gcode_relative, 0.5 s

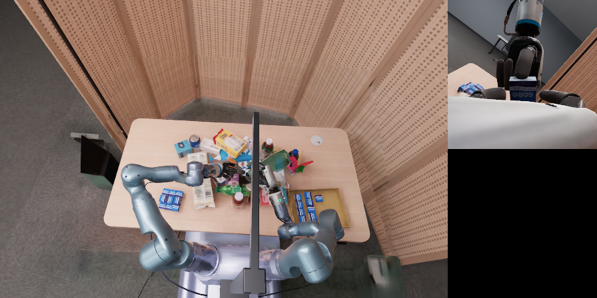R 389 -44 294, -3 100 9, 79 -3 62, 43, tips -28 92 114, -46 131 134, -46 75 91, -54 66 72, -70 68 55. L 389 -21 294, 2 -99 -12, 62 11 -78, 32, tips -4 93 118, 12 124 139, 18 75 88, 38 80 89, 57 85 83. Camera -96 35 1308, 51 3 -86, 7 -100 1

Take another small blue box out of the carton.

T1 G91 G1 X1.6 Y-116.3 Z-14.9 A-20.5 B4.1 C-5.8 S49.9
T2 G91 G1 X12.7 Y114.3 Z-5.7 A19.4 B-11.6 C-10.1 S11.6
